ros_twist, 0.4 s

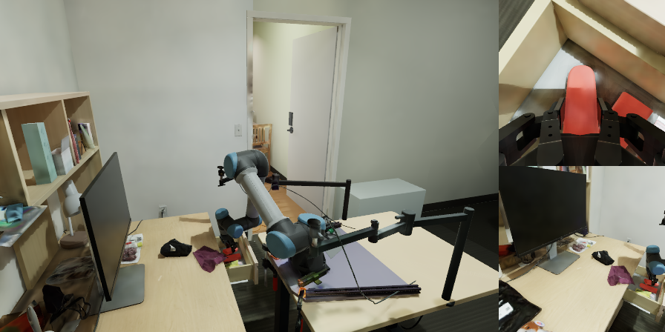R 249 -503 -173, -20 -20 -96, -54 84 -6, 37. Camera 556 931 813, -27 -91 -30, -96 29 0

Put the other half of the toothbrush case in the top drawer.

twist: {linear: {x: 0.000, y: 0.000, z: 0.001}, angular: {x: 0.00, y: 0.00, z: 0.00}}
gripper: {position: 0.000}
